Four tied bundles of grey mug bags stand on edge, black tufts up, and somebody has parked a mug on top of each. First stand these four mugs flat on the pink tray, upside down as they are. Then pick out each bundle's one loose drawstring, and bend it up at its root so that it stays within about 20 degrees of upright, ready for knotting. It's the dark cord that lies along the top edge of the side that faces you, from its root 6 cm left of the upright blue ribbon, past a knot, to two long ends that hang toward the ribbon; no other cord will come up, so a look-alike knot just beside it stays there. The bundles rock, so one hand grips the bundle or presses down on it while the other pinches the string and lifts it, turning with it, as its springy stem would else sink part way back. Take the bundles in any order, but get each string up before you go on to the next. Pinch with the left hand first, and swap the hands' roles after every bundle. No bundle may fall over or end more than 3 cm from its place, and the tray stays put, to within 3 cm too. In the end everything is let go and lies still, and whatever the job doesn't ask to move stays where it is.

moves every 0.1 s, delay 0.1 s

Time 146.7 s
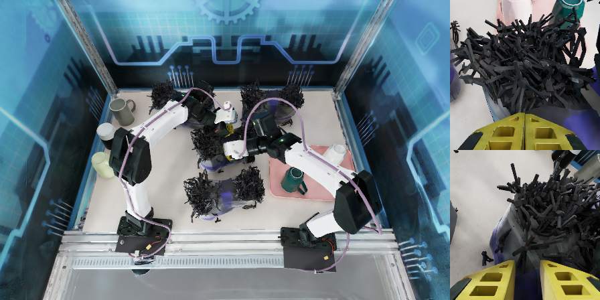C560 R500690355417555512481453586018 L507687378576563486484498401000

R496502497 L496508501
R497502497 L496508501
R497500497 L496508501
R498499498 L495508501
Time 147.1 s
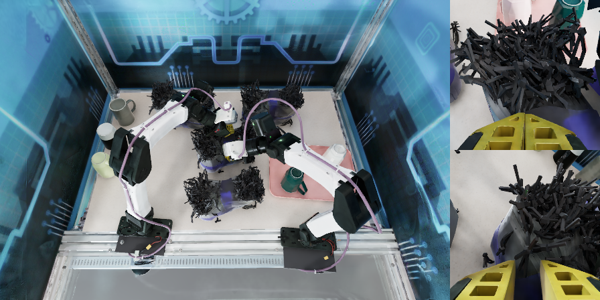C560 R499690354417555511480453586018 L507687378577563486484498401000

R499500498 L496508501
L496508501
L496508501
L495508501
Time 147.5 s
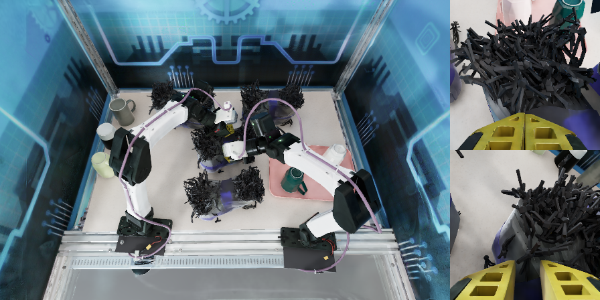C560 R499690354417554509479453586018 L507687378577563486484498401000

L495508501
R497503502 L494508501
R495505504 L493508500
R494506504500501500500 L493508500
R493506504 L493508499
R493504503 L494508499
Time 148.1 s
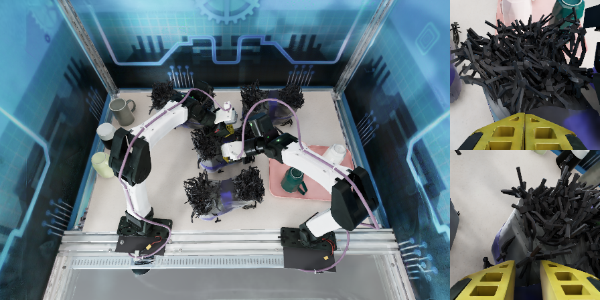C560 R497692354416554509479453586018 L507687378577563486483499401000

R495504503 L494508499
R496506504500503499500 L494508499
R496507504499504499500 L494507499
R497507504499504499500 L494508499
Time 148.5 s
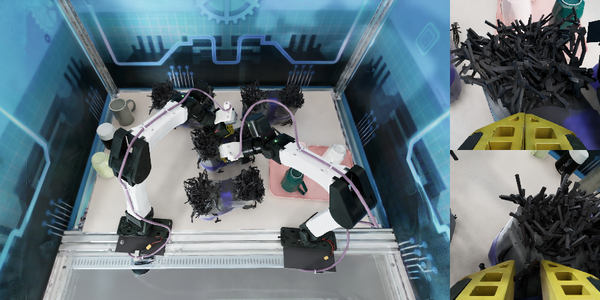C560 R495692354416553508478452585018 L507687378577563486483499401000

R499507505499504498500 L494508499
R502507505499504498500 L494508499
R503507504499504498500 L494508499
R503506504499504498500 L494507499
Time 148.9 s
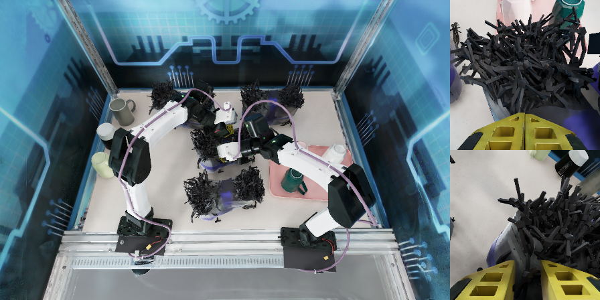C560 R494692354415552508478452585018 L507687378577563486483499401000

R503506504499504498500 L494508499
R503506503498504498500 L494508499
R503506502498503498500 L494508499
R502505500 L494508499
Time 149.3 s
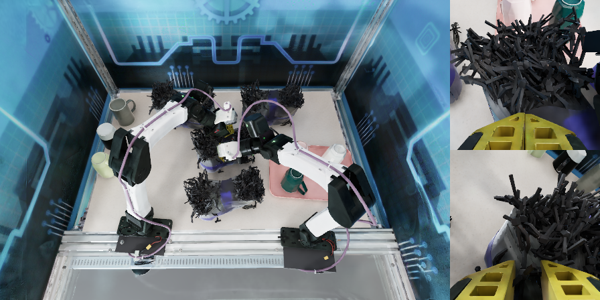C560 R494692355416553510480452585018 L507687378577563486483499401000

R502505499 L494507499
R502505499 L494507499
R501504498 L494507499
R501504498 L494508499
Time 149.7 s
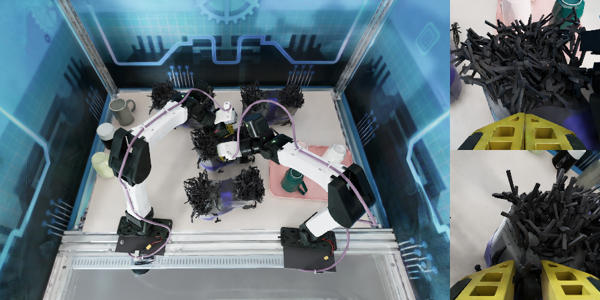C560 R494693356416554511480452586018 L507687378577563486483499401000

R501503499 L494508499
R501503499 L494508499
R501502499 L494508499
R501502499 L494508499
R501502499 L494508499
R501502499 L494508499
R501502499 L494508499
R500502498 L494508499
R500501498 L494508499
L494507499
R501501499500500500495 L494507499
R501501499500500500495 L494508500
R501501499500500500493 L494508500
R501501499499500499494 L494508499
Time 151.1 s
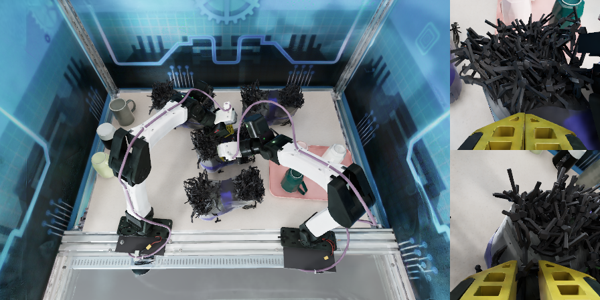C560 R494693356416554511481452586014 L507687378577563486483499401000

R501501499499500499495 L494508500
R501501499500500499495 L494507500
R501501500500500499495 L494507499
R501501500500500499495 L494507499499499502500
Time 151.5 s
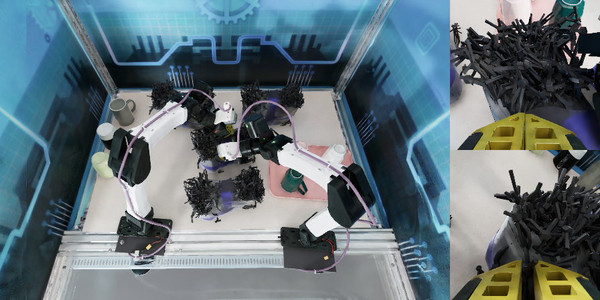C560 R494693355416554510480453586007 L507687378577562487483500401000

R501500500500500499495 L495507500499499502500
R501500500500500499495 L495507500499499502500
R501501500500500499506 L495507500498498503500
L495507500498498503500
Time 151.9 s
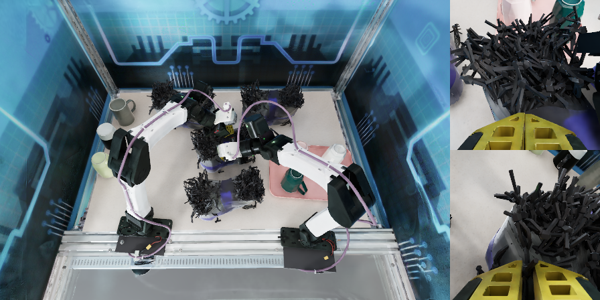C560 R494693355416554510480453586007 L507687378577562487483500401000

L495507500498498503500
L495507500498498503500
L495507500498498503500
L495507500498498503500
L495507500499498502500
L495507500499498502500
R502500499500501495500 L495507500498498503500
R504501499500501491500 L495507500498498503500
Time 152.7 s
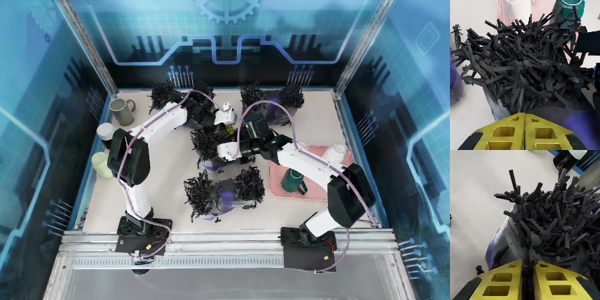C560 R494693355416554510480452586007 L507687378577562487483501401000

R504500498502501485500 L495507500498498503500
R503499499502501482500 L495506500498498503500
R502497499503502480500 L495507500498498503500
R501497498503502480500 L495507500498498503500
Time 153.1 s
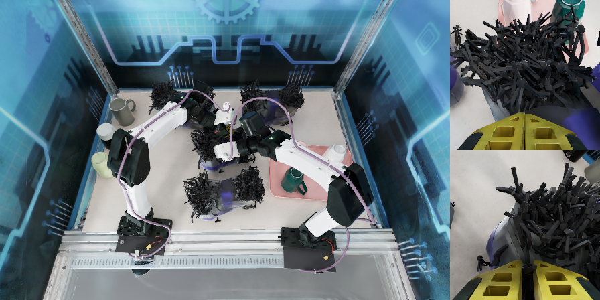C560 R494693355425565512473453584007 L507687378578562487483501401000

R501498498503502480500 L495507500498499503500
R501498498503501480500 L495506500498499503500
R501498498503501480500 L495506500498499503500
R500498498504501480500 L495506500498499503500
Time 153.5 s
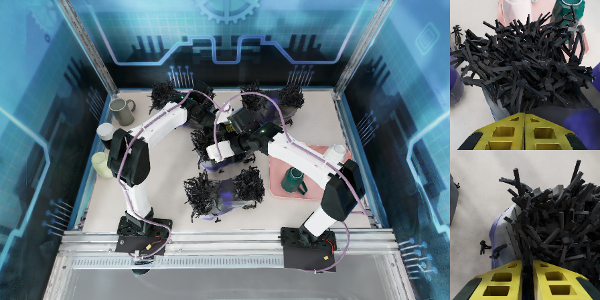C560 R494691355440578516463455582007 L507687378578562487483501401000

R500498498504501481500 L495506500498499503500
R499497498504501481500 L495506500498499503500
R498497498504501481500 L496506499498499502500
R497497497504501481500 L495506500498499503500
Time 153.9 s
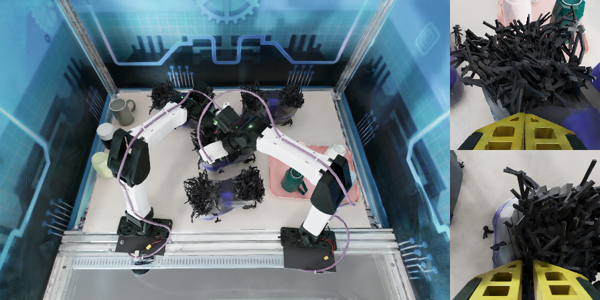C560 R493691355457588520454460579007 L507687378578562487483501401000

R497498497504501482500 L495506500498499503500
R495497497504501483500 L495506500498499503500
R495498497503501489500 L496506500498499502500
R493498498502501494500 L495506499498499502500
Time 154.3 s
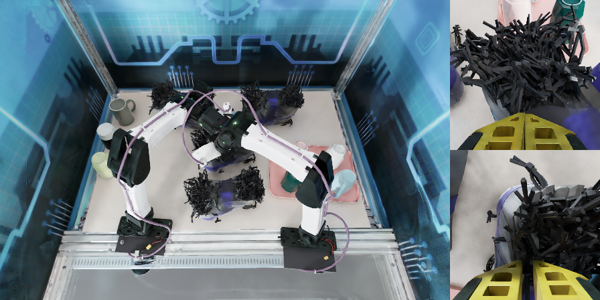C560 R493690355476594524446467577007 L507687378578562487483501401000

R491498498502501497500 L496506500498499503500
R487496499 L495506500498499503500
R488497499 L495506500498499503500
R488497499501501503500 L496506500498499503500
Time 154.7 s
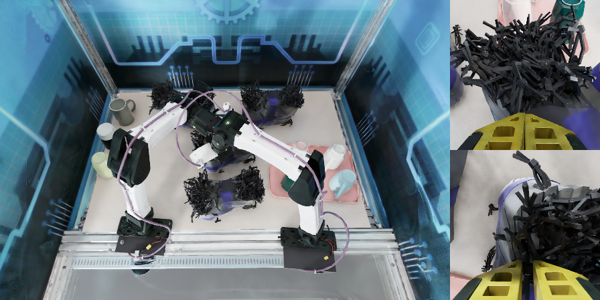C560 R492690355483595526443469576007 L507687378578562487483501401000

R489497499501500504500 L495506500498499503500
R489497499500500504500 L495506500498499502500
R488497499500500504500 L496506500498499502500
R488497499500500504500 L496506500498499503500
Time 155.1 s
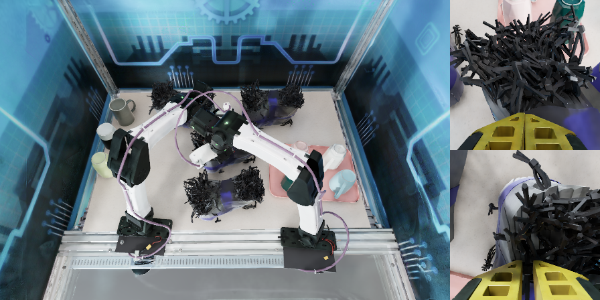C560 R492690355484595526443469576007 L507687378578562487483501401000

R489497500500500504500 L495506500498499503500
R490498499500500504500 L495506500498499503500
R492498499500499504500 L495506500498499503500
R492498500500499503500 L495506500498499503500
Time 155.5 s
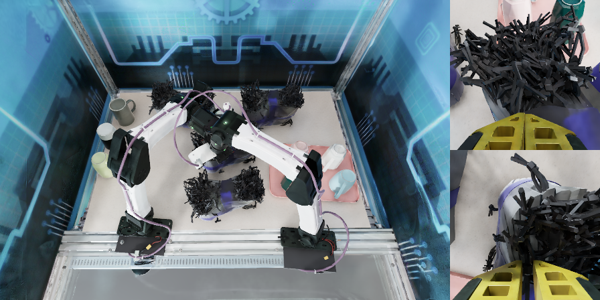C560 R492690354484595526444469577007 L507687378577562487483501401000

R493499500500499503500 L496506500498499502500
R493499500500499503500 L496506500498499502500
R494499500500499503500 L496506500498499503500
R495499501 L496506500498499503500
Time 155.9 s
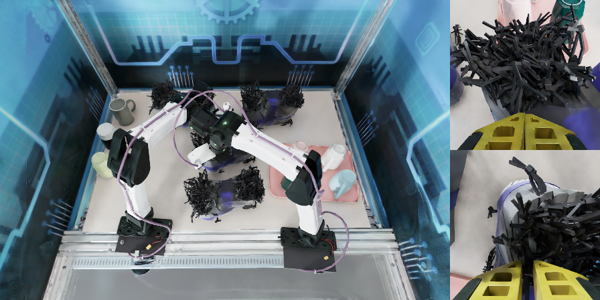C560 R491690354483595526445469577007 L507687378577562487483501401000

R496499501 L496506500498499503500
R497499501 L496506500498499502500
R498499501 L496506499498499502500
R498499501 L496506499498499503500
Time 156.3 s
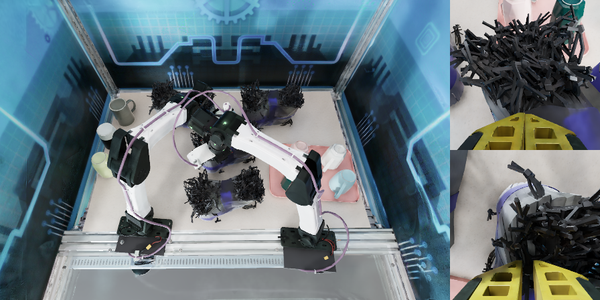C560 R490690354482595526445469577007 L507687378578562487483501401000

R498499501 L496506500498499503500
R498499501 L496506500498499503500
L496506499498499502500
L496506499498499502500
L496506499498499503500
L496506499498499503500
L496506499498499503500
L496506499498499502500
L496506499498499502500
L497506499498499502500
R502500501 L497506499498499503500
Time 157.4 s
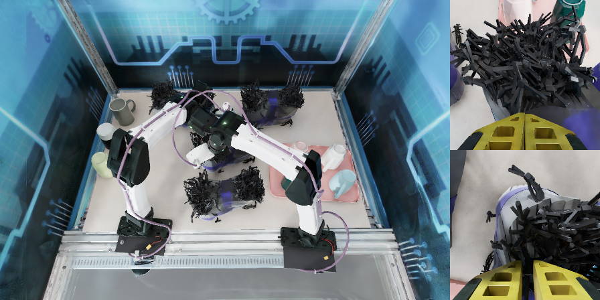C560 R489690354480595526445468577007 L507687378578562488483501401000

R503500500 L497506499498499503500
R503500500 L497506499498499503500
R503500500501501499514 L497506499498499502500
R503500500501501499512 L497506499498499502500
R505500500500501498507 L497506499498499502500
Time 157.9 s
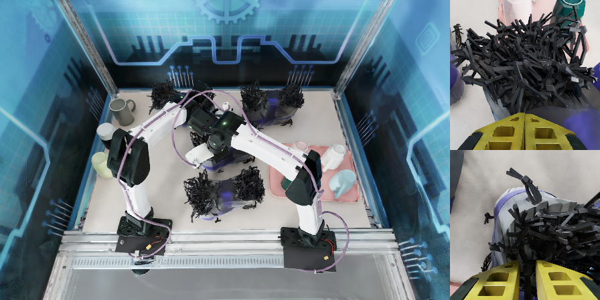C560 R488689354478594526445466576015 L507687378578562488483501401000

R511502499499501496500 L497505499498499502500
R512502498499502496500 L497506499498499503500
R512502498499501496500 L497506499498499503500
R511497497499501496500 L497506499498499503500
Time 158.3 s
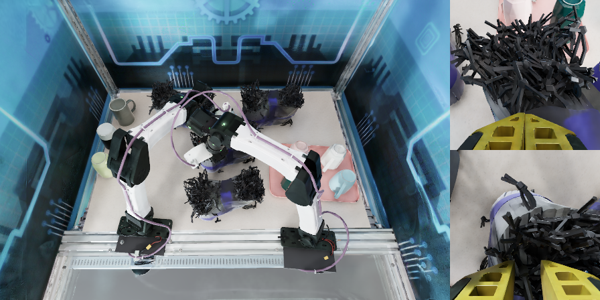C560 R487690354478594527444465576019 L507687378578562487483501401000

R510489496500501497500 L497505499498499502500
R508484495 L499495499
R506479496 L501484500499499501500
R505478498 L501475500502499499500
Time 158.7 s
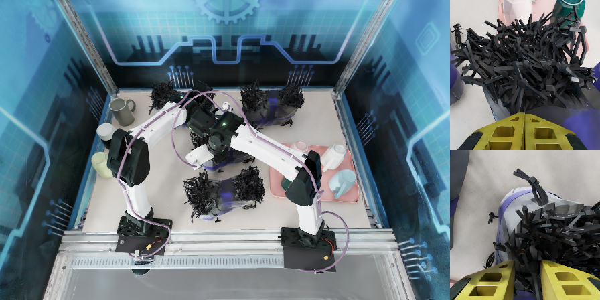C560 R489689353481595525444468576019 L506687378577562488484501401000

R505480497 L502469500504500496500
R504482497 L504465501506500493500
R503486498 L504465501506500492500
R502489499 L504460501508500491500
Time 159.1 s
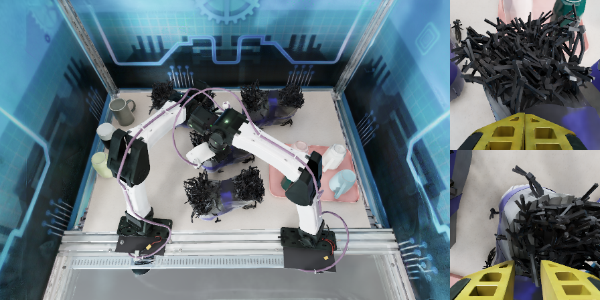C560 R490685352480595525444468576019 L506686378576564488484500401000

R502492500 L505457501508501490500
R501493500 L505456501509501489500
R501493501 L505456501509501489500
R500494501 L506456501509501488500
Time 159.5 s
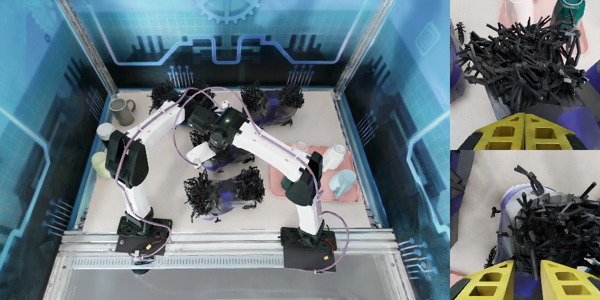C560 R490684352480595525443468576019 L505684378576564489485501401000

R501497501 L506455502510501488500
L507456502510502488500
L507459503509502488500
L508461503509502488500
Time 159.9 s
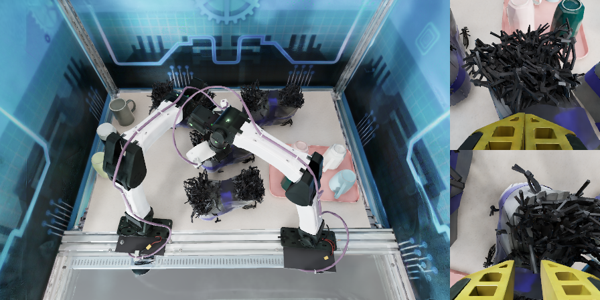C560 R490683352480595526444467576019 L505682377577563491486503401000

L508462502508502489500
L509462502508502489500
L509462502508502489500
L508462502508502489500
L508465501508503489500
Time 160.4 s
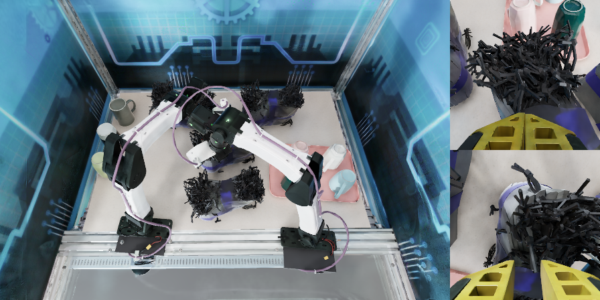C560 R490683352481594526444467576019 L505680378578562492486505401000

L507472502507503491500
L505484502504502494500
L503495502
hold
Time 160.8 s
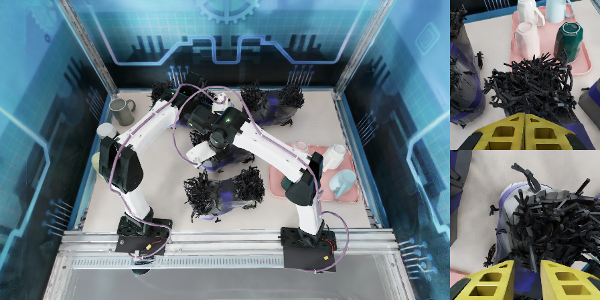C560 R490683352481594526444467576019 L506672378583555494485513402000

L500503501
L499504501
L499503501
L499503501
L500503500
L500504500
L500503500
L500503500
L500503500
L500503500
L500503500
L500503500
L500503500
L500503500
R500490500503500505500 L500491500501500499514
R500481500506500509500 L500478500503500498507
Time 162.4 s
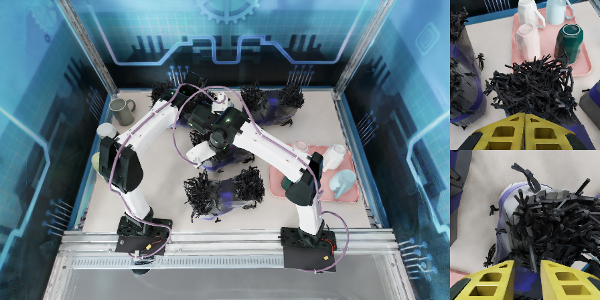C560 R491683352481595526444467576019 L506671378584554494485513402002

R504472497509500514510 L500471500504500497519
R504465497512500518510 L499471499504500496513
R507468494512500517522 L498479496502500497527
R508473493511500516517 L497482495500500497519
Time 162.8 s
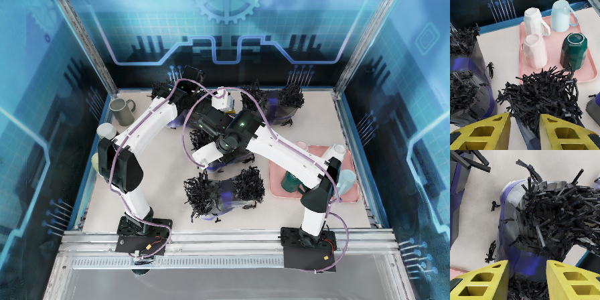C560 R495677349472591531447458574032 L507665379585552497485519403026

R509480493510500514525 L497480495501500497528
R510483493510501513517 L497477495501500496518
R503485499508501510509 L497482494501500497510
R502484500508501510517 L497483493501500497519
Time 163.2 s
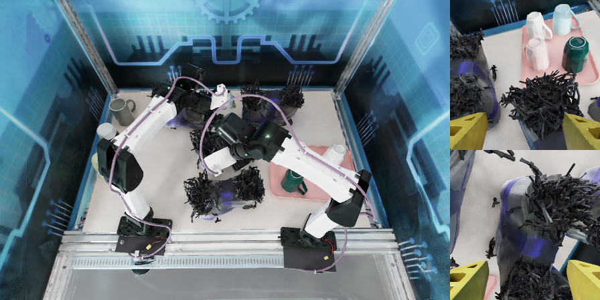C560 R502672344463585537451448570060 L507662380586551498486520403057

R501486501507502510517 L497482493501500497518
R504489498506501509509 L497481493501500497509
R500488500505501508500 L497481493502501497500
R498487502505501508516 L496482493502501497518
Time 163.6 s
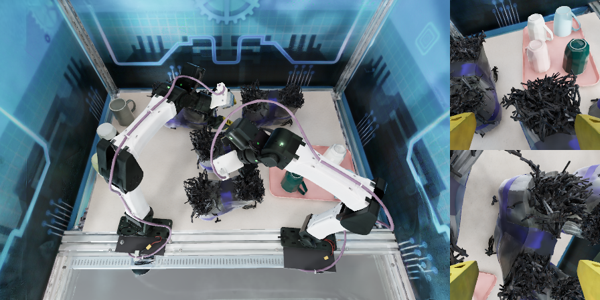C560 R506670341459581541454443568076 L508661380586550499486521403075

R497490503505502507516 L496483492501501497518
R498493502505502507509 L496483493501501497510
R499491501505502507500 L496483493501501497500
R499489502505501507500 L496483493502500497500
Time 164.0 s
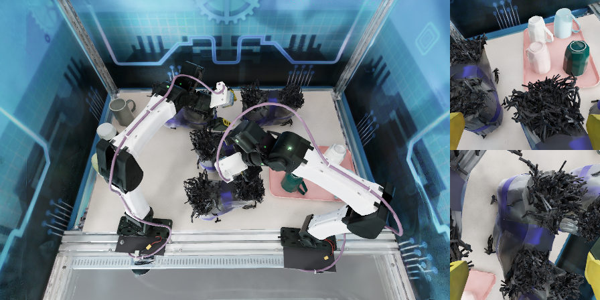C560 R508668340456579543456440567092 L507659380587550499486521403093

R498489502505501507500 L497484492501500497500
R497490503504501507500 L496485492501500497500
R495493505504501506500 L497485493502501497500
R493493506503502505500 L497485493502501497500
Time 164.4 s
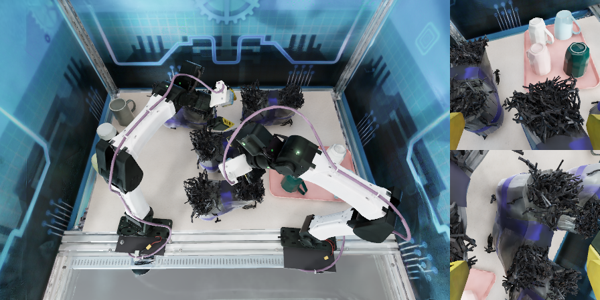C560 R510667338454577544457437565092 L507658380587549499487521403093

R492494507503501505500 L497486493502501497500
R492494507503501505500 L497486493502501497500
R492494507503501505500 L497486493502501498500
R492494506503501504500 L497488494
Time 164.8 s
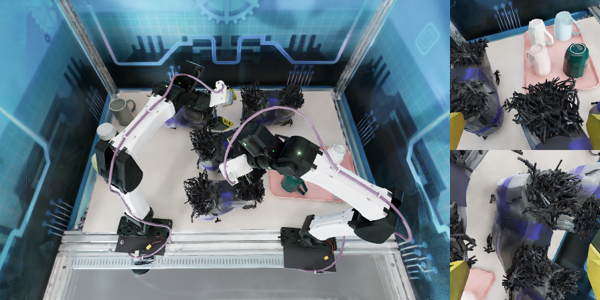C560 R510667338454577544458437565092 L507657379588548499487522403093

R494494506502501504500 L498492496
R495496504502501503500 L499497498
R497498503
R498500502
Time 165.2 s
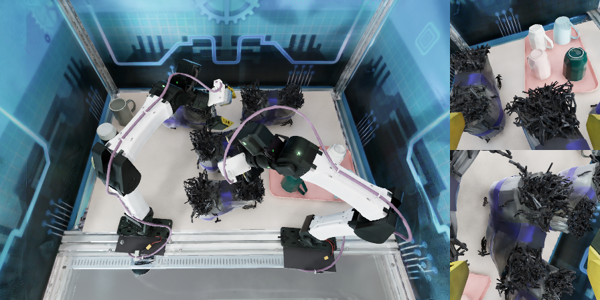C560 R508666339451574546460434564092 L507655378588547499486524404093

hold
hold
hold
hold
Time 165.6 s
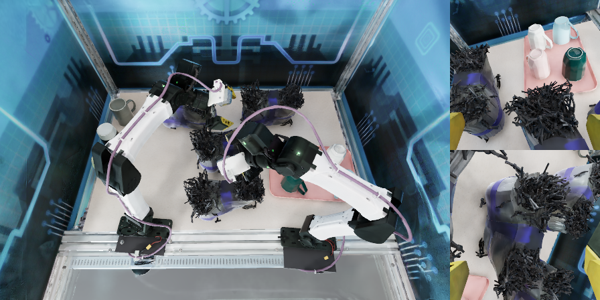C560 R507665340451573547461433564092 L507655378588547499486523404093

hold
hold
hold
hold
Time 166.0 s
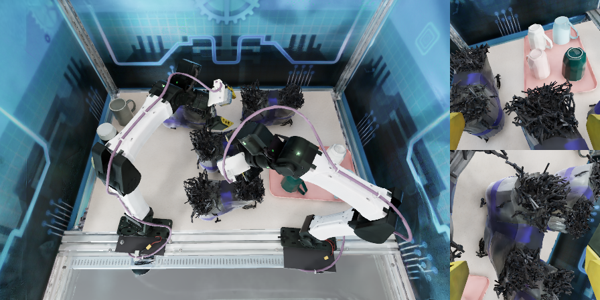C560 R507665340451573547461433564092 L507655378588547499486523404093

hold
hold
hold
hold
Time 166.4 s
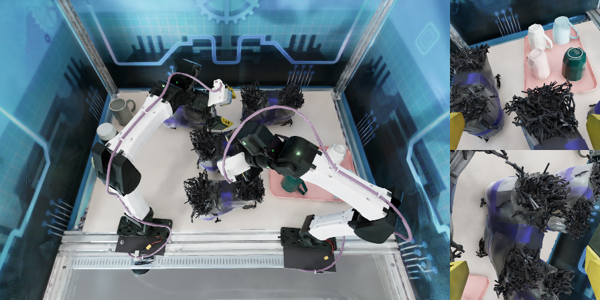C560 R507665340451573547461433564092 L507655378588547499486523404093

hold
hold
hold
hold
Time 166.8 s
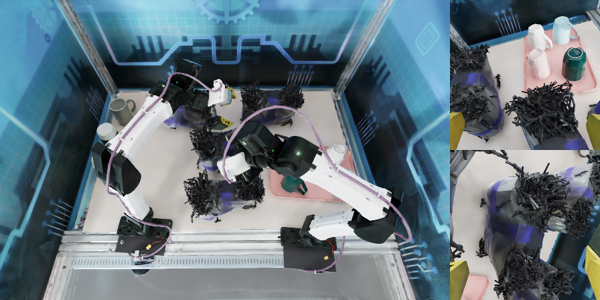C560 R507665340451573547461433564092 L507655378588547499486523404093

done
